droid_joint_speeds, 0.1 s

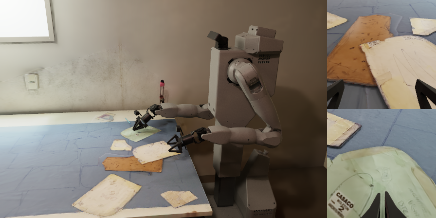R joints -4 -13 9 96 -5 -42 14, 654 -169 27, 77 29 -57, 35 -94 -1, 6. L joints -31 4 2 -127 3 27 1, 447 235 81, 93 -3 -36, -3 -100 -1, 90. Torso joints -318. Base. Head 0 60. Camera 647 1763 884, -10 -93 -34, -99 11 0

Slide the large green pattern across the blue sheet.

[0.01, 0.00, 0.00, -0.04, 0.00, 0.06, 0.00, 0.92, 0.00, 0.00, 0.00, 0.00, 0.00, 0.00, 0.00, 0.01, 0.000, 0.000, 0.000, 0.00, 0.00, 0.00]
